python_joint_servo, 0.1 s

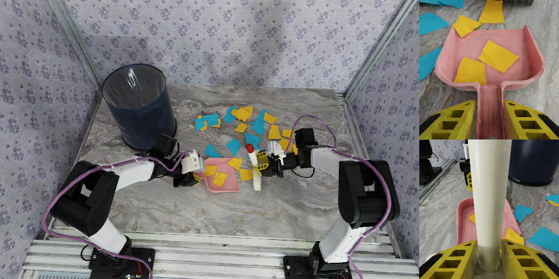R joints 5 103 54 -23 -71 -73, 309 -118 103, 1 95 -31, 100 -1 1, 23. L joints -23 94 44 -10 38 47, 283 88 45, 14 -70 -70, -98 -20 0, 25. Camera -105 16 884, 55 3 -84, 5 -100 -1
right.servo_j([0.087, 1.803, 0.941, -0.409, -1.246, -1.267])
right.gripper.move(0.023)
left.servo_j([-0.395, 1.643, 0.760, -0.172, 0.659, 0.824])
left.gripper.move(0.025)

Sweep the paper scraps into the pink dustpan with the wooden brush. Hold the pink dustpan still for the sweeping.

right.servo_j([0.132, 1.874, 1.035, -0.578, -1.245, -1.398])
right.gripper.move(0.000)
left.servo_j([-0.397, 1.645, 0.764, -0.190, 0.651, 0.816])
left.gripper.move(0.000)
